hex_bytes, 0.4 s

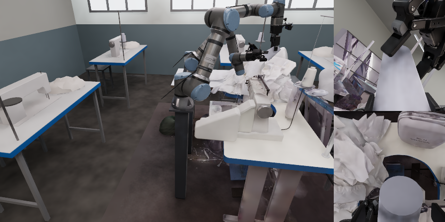R 762 359 1552, 10 99 -2, -18 0 -98, 87. L 737 396 1553, 63 -24 -74, -69 -61 -39, 68. Camera 812, -1 48 88, 100 2 0

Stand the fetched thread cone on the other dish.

7FE7F6830800800800000800800800800800800AC2
